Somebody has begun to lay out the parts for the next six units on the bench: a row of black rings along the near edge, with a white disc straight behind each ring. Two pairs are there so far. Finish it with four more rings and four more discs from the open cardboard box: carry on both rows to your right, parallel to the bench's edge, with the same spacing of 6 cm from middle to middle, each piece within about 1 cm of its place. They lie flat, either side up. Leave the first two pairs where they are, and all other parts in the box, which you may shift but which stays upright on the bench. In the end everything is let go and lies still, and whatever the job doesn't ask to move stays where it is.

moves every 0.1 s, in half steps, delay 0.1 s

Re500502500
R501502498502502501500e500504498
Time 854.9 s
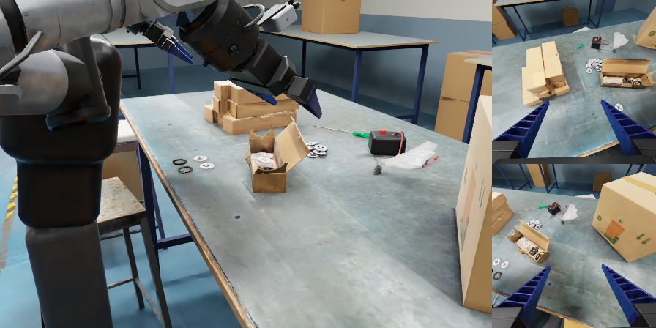C522 R522546426563560549561500421104e431511349 L463546573580559510512501401104e344518566

R501502494504504501500e499510496
R502502491505506503500e499516494
R502506489507506504500e501522494
R502508489509508504500e500526492
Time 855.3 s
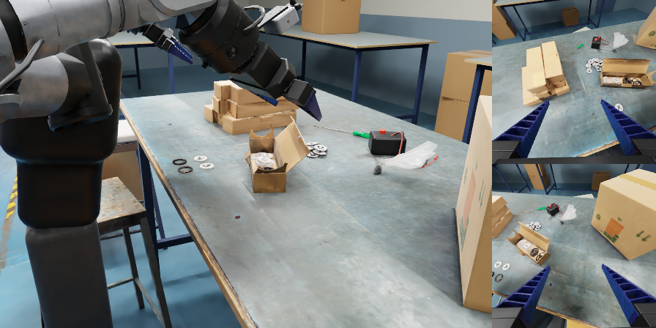C522 R522546425563560549559504419104e431513348 L463546573580559510512501401104e344518566

R503508487512510506500e500532492
R500512492514508507500e504536491
R503514493514508509500e506542492
R503516495517510510500e511546493
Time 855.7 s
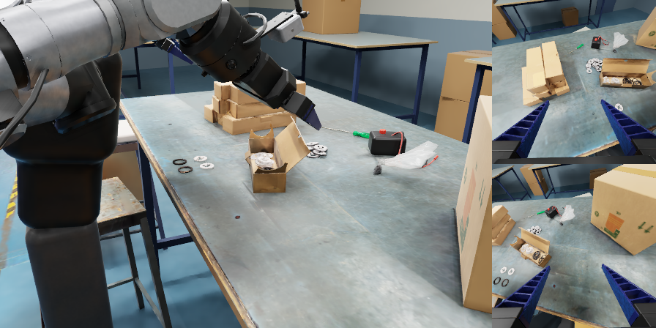C522 R522548423564558550554512417104e431519347 L463546573580559510512501401104e344518566

R502518501519510512500e513552495
R500522508520508514500e518556496
R500524516520504514500e522558499
R499526523520504514500e527560502
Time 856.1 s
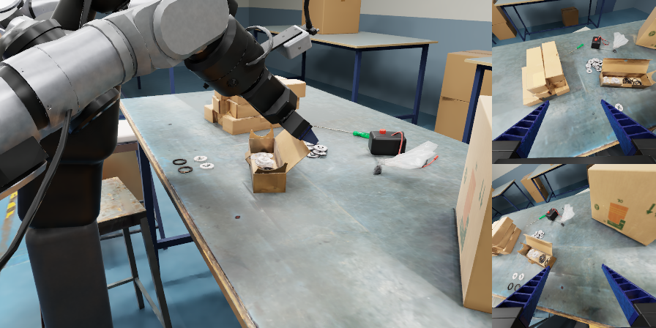C522 R522553424561557554547529416104e435531346 L463546573580559510512501401104e344518566

R497528531520502516500e534562506
R494530545521498518500e542562511
R492530555519496518500e549558515
R488528564517494519500e556556522
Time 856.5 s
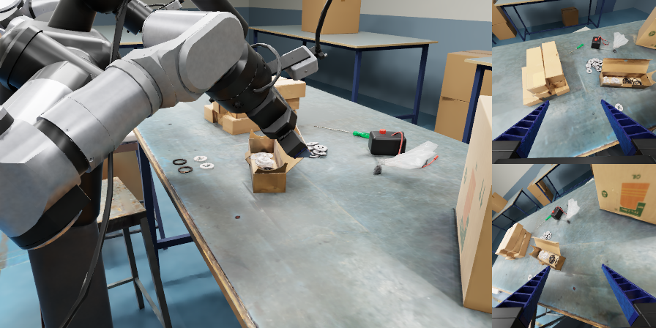C522 R521559431555556562541546421104e442543347 L463546573580559510512501401104e344518566

R484526573515492519500e562554527
R480524581513488520500e567548534
R473522586508484519500e571542539
R469518589506484517500e574536546
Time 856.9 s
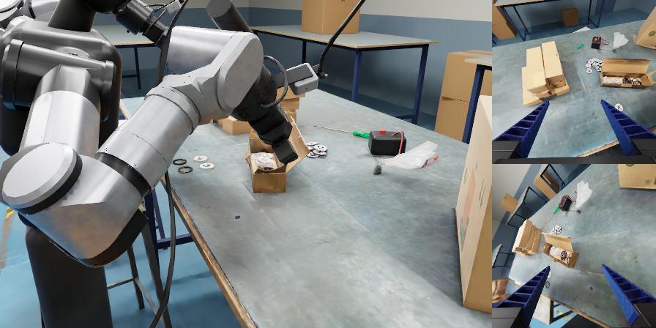C522 R518564446543557570538559429104e455553353 L463546573580559510512501401104e344518566

R464516591504482516500e575528550
R460516592499480513500e577520556
R457514588494480510500e578508560
R452512583492480508500e577500564
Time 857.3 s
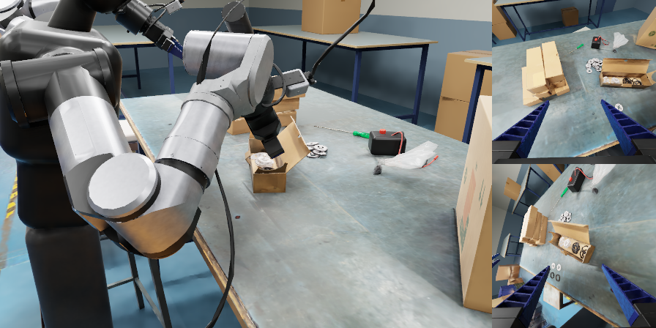C522 R510568464527560575540564434104e470558363 L463546573580559510512501401104e344518566

R450514577487480505500e573490567
R451516571484480502500e570482570
R453516562481482498500e563474569
R455516554480484494500e559466568
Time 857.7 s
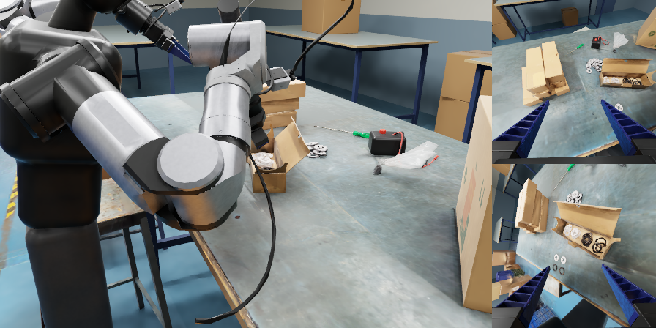C522 R500571479515569571547559434104e485556377 L463546573580559510512501401104e344518566

R459516544479484490500e551460568
R465518535476486487500e545456568
R473516527476490485500e540452567
R482514521477492483500e533450562
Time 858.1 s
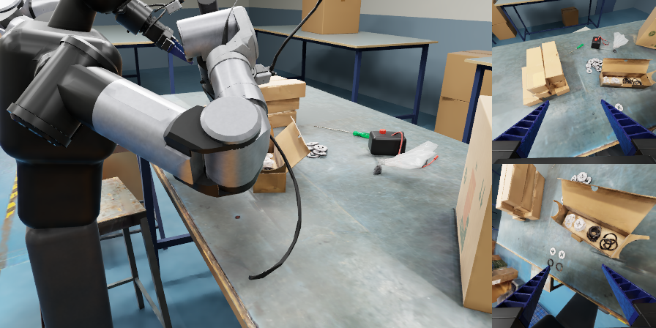C522 R493575487514578561556544430104e495548390 L463546573580559510512501401104e344518566

R491514514477494483500e525448556
R496512509479496480500e521448553
R503508503481498480500e513448548
R504506501483498479500e510452543
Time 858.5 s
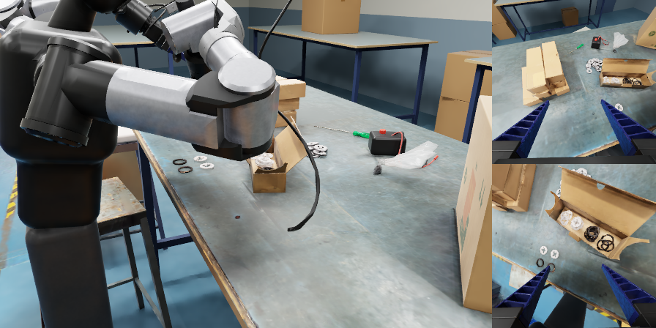C522 R491577490521584550562528427104e500539400 L463546573580559510512501401104e344518566

R508502500485500479500e507454539
R510500498485500481500e504458534
R512500497488500484500e501464529
R514498497491502486500e499470523
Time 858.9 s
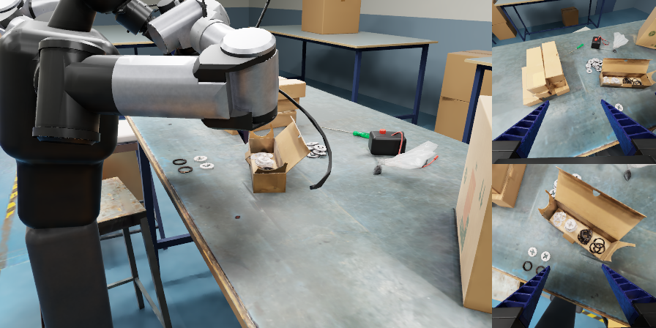C522 R493578489534585540565509425104e501529409 L463546573580559510512501401104e344518566

R512498497493502487500e498476519
R508498498496500491500e499482513
R506498499e499490506
Re499496504
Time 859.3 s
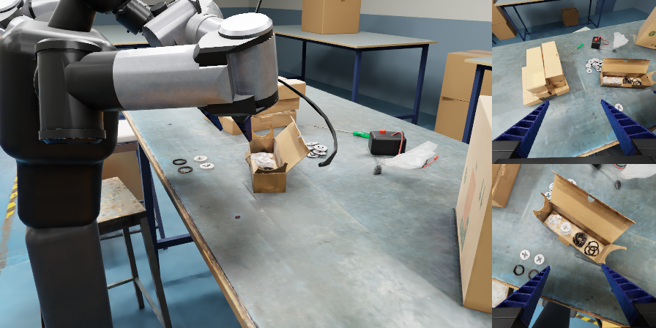C522 R495578489541584536565501424104e501524412 L463546573580559510512501401104e344518566

hold
hold
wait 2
R507504503498508500460
R514508505497514503460
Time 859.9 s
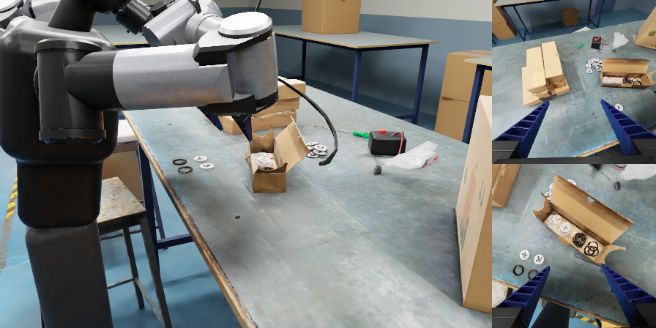C522 R495578489541584535564500423097e501524413 L463546573580559510512501401104e344518566

R526518514494528510460e496478538
R540526521491542512474e493472551
R549528526489550515486
R551532525490554517500
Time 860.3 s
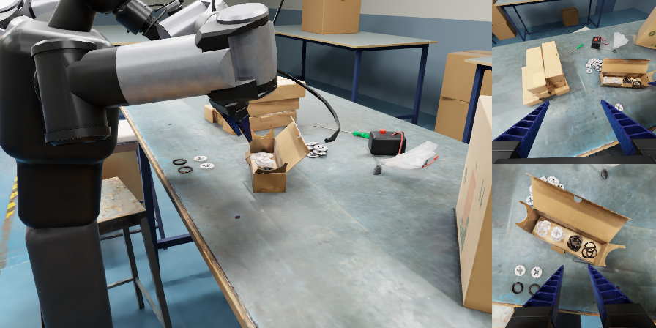C522 R502582492542588521545500411048e500521420 L463546573580559510512501401104e344518566

R546532522490556517500
R540530521490554517500e481484570
R533536517493536512500e483484551
R534540513495522503500
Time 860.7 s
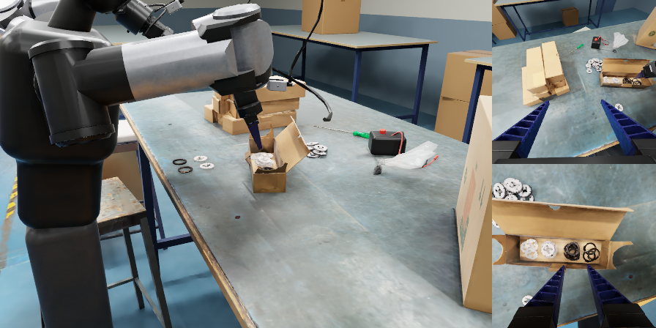C522 R510588497535594500510497401046e498521433 L463546573580559510512501401104e344518566

R514544507497510503500
R503538503
R500522500
R496510501e497492503
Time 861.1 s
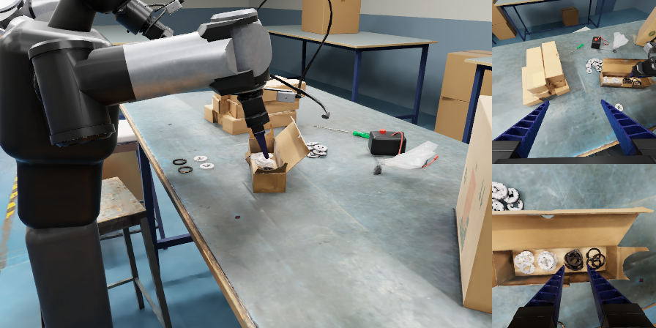C522 R514595498534594496502495400046e497523437 L463546573580559510512501401104e344518566

R497504503e497490503
hold
hold
hold
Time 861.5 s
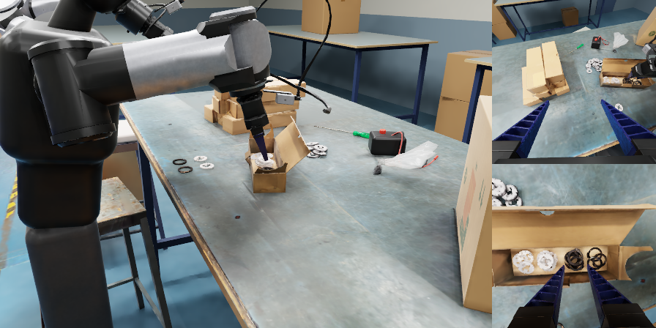C522 R513596498534594496503495400046e497522437 L463546573580559510512501401104e344518566

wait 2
R504516499506502501500
R510530500515502501500
R510534498515500501500
R505532497510500500500
R500526498
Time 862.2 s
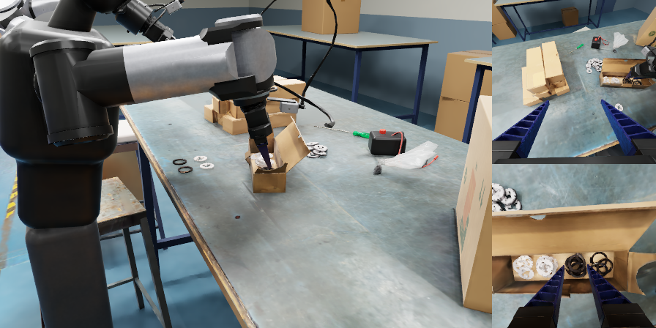C522 R516601498534594504501504400046e499525432 L463546573580559510512501401104e344518566

R498520499
R498510500500498500483
R496506501500498500483
R497502503500498500490
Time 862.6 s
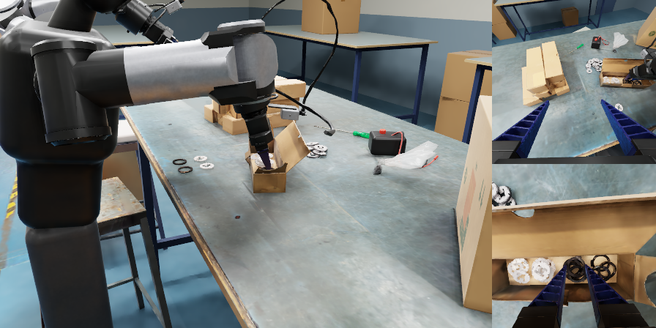C522 R516604498534594505501505400035e499527431 L463546573580559510512501401104e344518566

hold
hold
hold
R498502500500500500516
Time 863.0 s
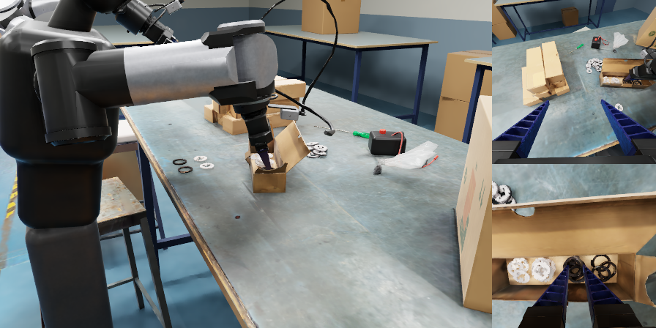C522 R516604498534594505501505400029e499527431 L463546573580559510512501401104e344518566

R498500500500500500516
R500492500500500500510
R500482500
R500462500
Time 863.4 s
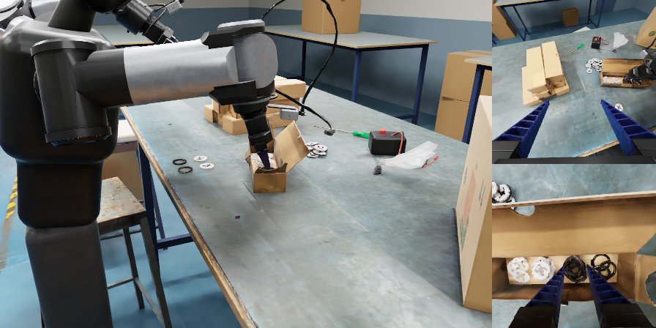C522 R516604498534594505502505400045e499526431 L463546573580559510512501401104e344518566

R502446500
R492438502
R480438501
R453462501496500499500
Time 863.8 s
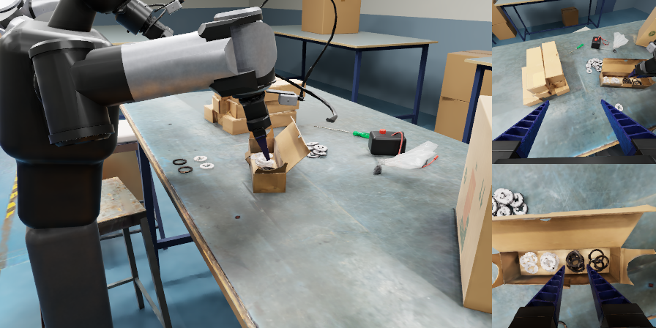C522 R514594498534594505502505400045e498522431 L463546573580559510512501401104e344518566

R434486499492500500500
R440500500492498502500
R465498498
R485498499e493482506
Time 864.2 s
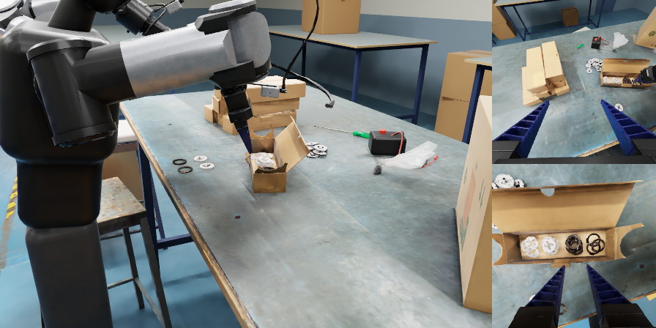C522 R503591498533594501501501400045e497518435 L463546573580559510512501401104e344518566

R494498501e495482503
R501498498
R501498498
hold
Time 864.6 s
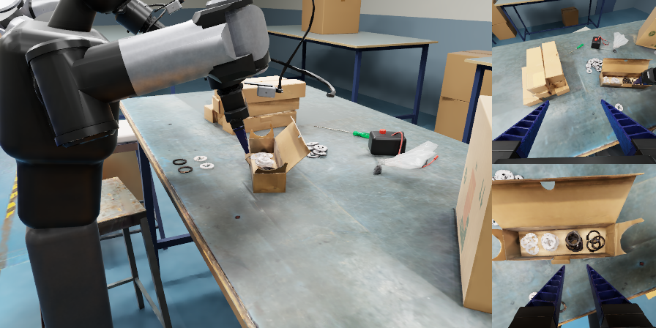C522 R502591498533594501502500400045e496516435 L463546573580559510512501401104e344518566

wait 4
R515500501498500499500
R527502500496500499500
R546512502492500500500
R561520504492500500500
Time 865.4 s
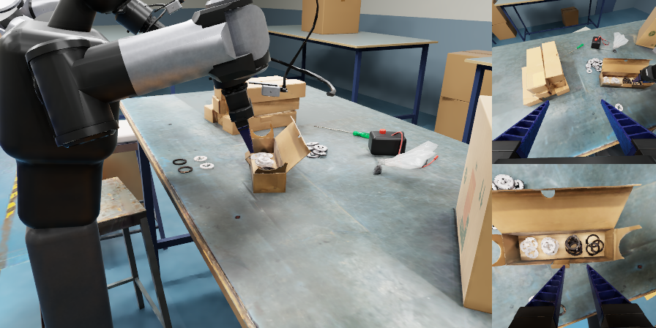C522 R506591498534594499502498400045e496517436 L463546573580559510512501401104e344518566

R546528502
R523530501e500506508
R504520501e497500507
R502506500
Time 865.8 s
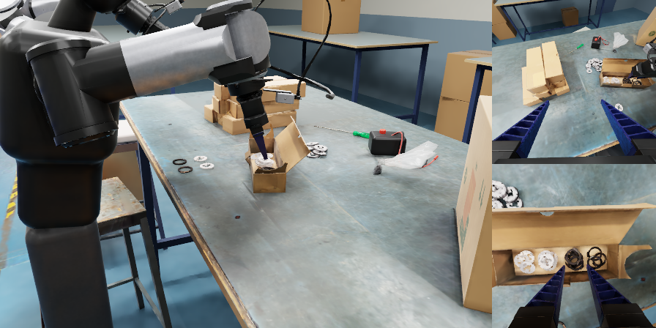C522 R513596498534594496501496400045e496519438 L463546573580559510512501401104e344518566

hold
hold
R503516503496500499500
R510530506494500499500
R511536504494500499500
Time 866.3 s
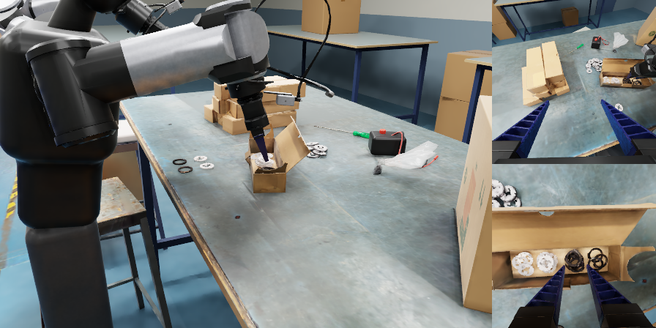C522 R514598499534594495502494400045e496519439 L463546573580559510512501401104e344518566

R513534501494500499500
R506526501
R504520499
R502512500500500500484
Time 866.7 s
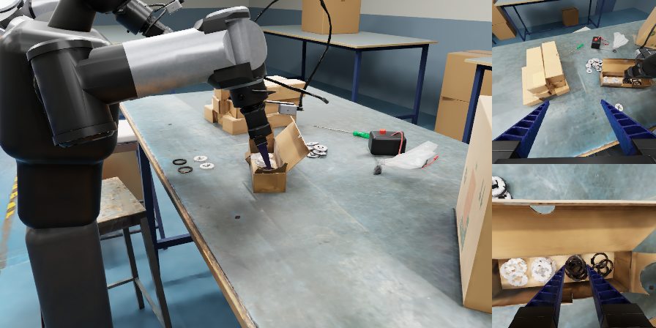C522 R516603499534594492502491400045e495523443 L463546573580559510512501401104e344518566

R500506498500500500484
R500502500500500500490
hold
hold
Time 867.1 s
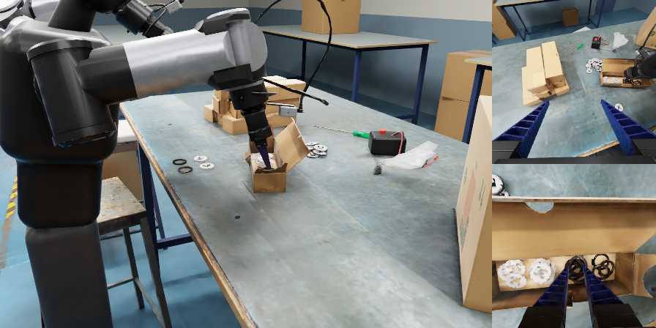C522 R516604499534594492502491400030e495523442 L463546573580559510512501401104e344518566

hold
R500496500
R500490500
R500486498516500500517
R500482498535500500517
R500488492523500501510
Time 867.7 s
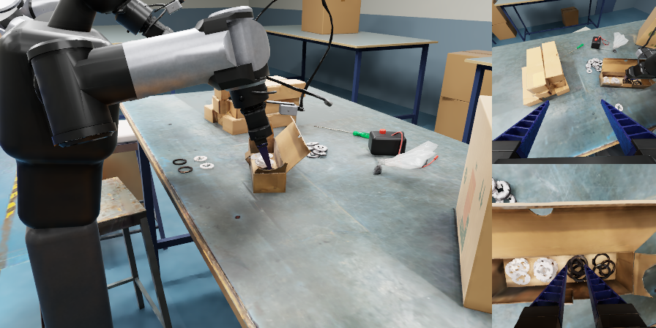C522 R516603499535594500501499400040e496522439 L463546573580559510512501401104e344518566

R495496495505498503500
R496498501
hold
hold
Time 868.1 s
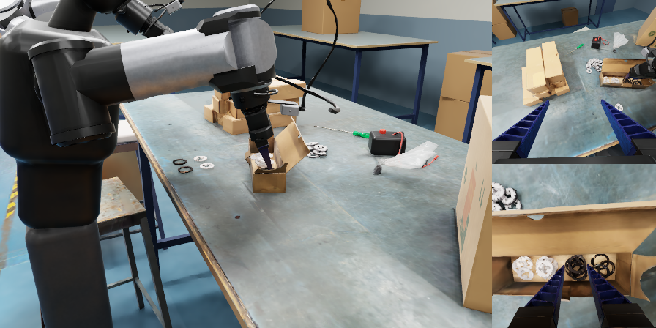C522 R516602498534594506502505400045e498522432 L463546573580559510512501401104e344518566

hold
R500506498
R500514498
R500518498
R498516499
R498510500500500500483
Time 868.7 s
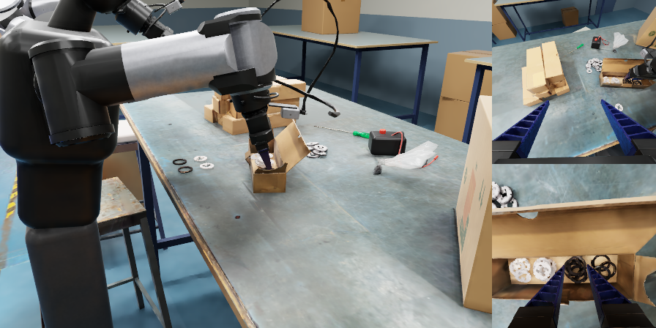C522 R516604498534594506501505400045e499523431 L463546573580559510512501401104e344518566

R498504500500500500483
R498502500500500500490
hold
hold
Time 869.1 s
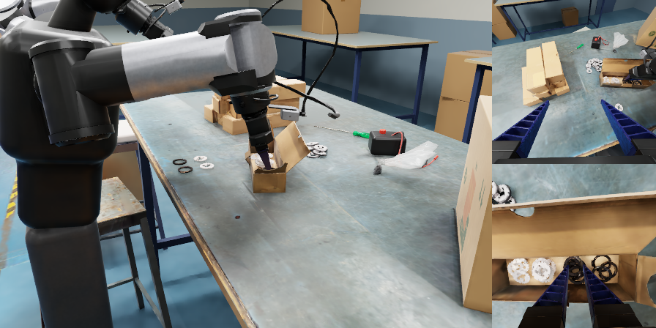C522 R516605498533594505501505400030e499523432 L463546573580559510512501401104e344518566

hold
R500496500
R500492500
R500486502491498498516
R501484506481498498516
R502486510487500499510
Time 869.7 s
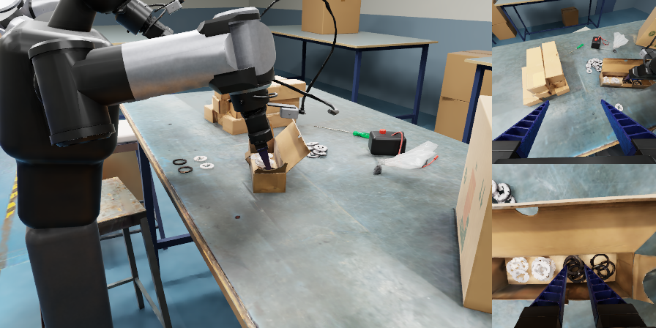C522 R516604498534594503502503400036e498523433 L463546573580559510512501401104e344518566

R506490507
R504494501
hold
hold
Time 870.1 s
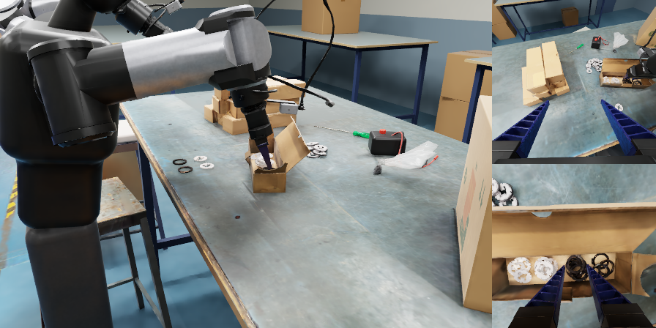C522 R516602499534594498502497400045e497522438 L463546573580559510512501401104e344518566

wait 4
R500508500
R500516500498500500500
R500520500
R502518500
R502512500500502500484
R500506498500500500484
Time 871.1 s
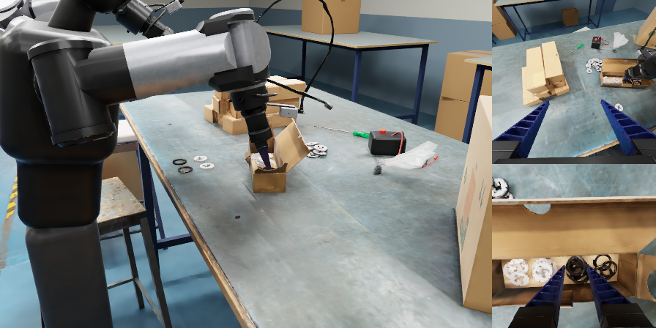C522 R516604500534594497502496400045e496523439 L463546573580559510512501401104e344518566

R500502500500500500490
R501502498500500500493
R501502498500500500493
R501502498500500500493
hold
R501490498
R500480500
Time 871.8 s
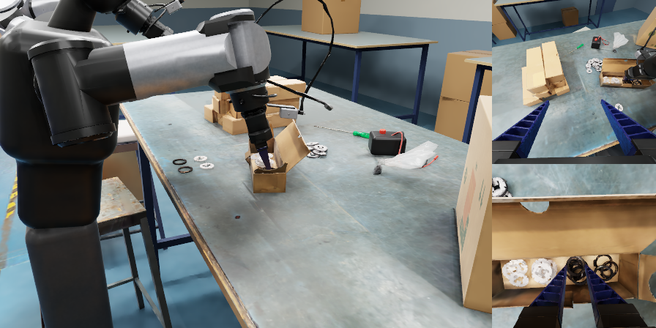C522 R516605499534594497502496400037e496523439 L463546573580559510512501401104e344518566

R499450502
R499426502
R478428503
R453446503504500499490
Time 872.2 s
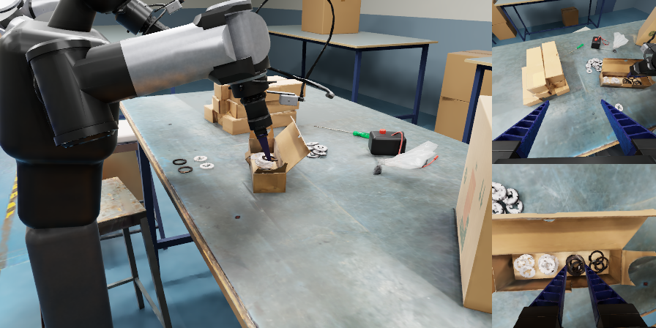C522 R515595499534594497502496400037e496519438 L463546573580559510512501401104e344518566

R422474502504498499490
R405492499506500499490
R421502498
R449500500
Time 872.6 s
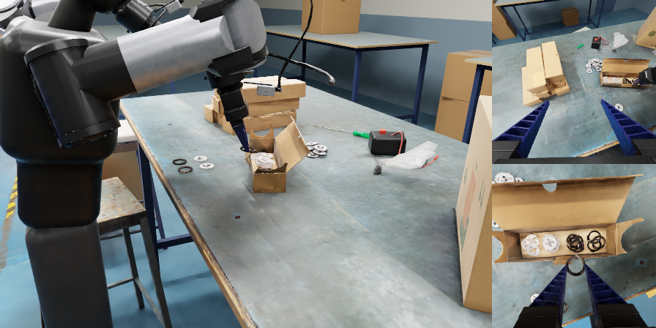C522 R500591499534594499500499400037e495514438 L463546573580559510512501401104e344518566

R478498501
R490498502
hold
hold
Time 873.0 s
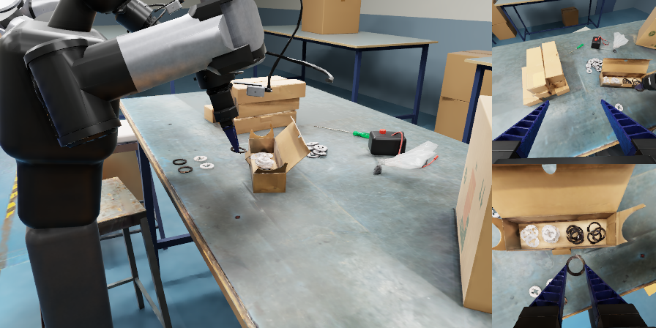C522 R496591499534594500501499400037e494514439 L463546573580559510512501401104e344518566

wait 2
R484500500502506500490
R469504499500514498490
R434512499499528494490
R407518497498542490490
R392520496496546491490
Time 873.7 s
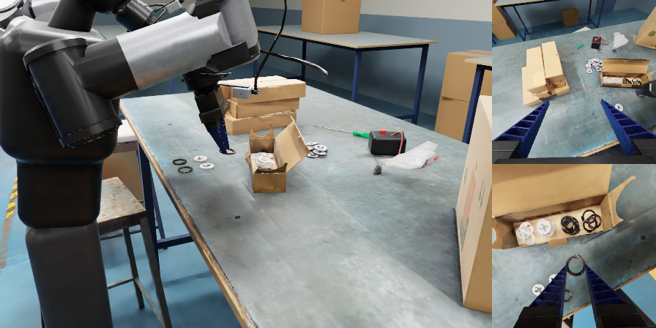C522 R486592499536593494483500401037e491514445 L463546573580559510512501401104e344518566

R392520496495550489490
R424530499496536491490
R453540501499522494490
R481552498500512498490
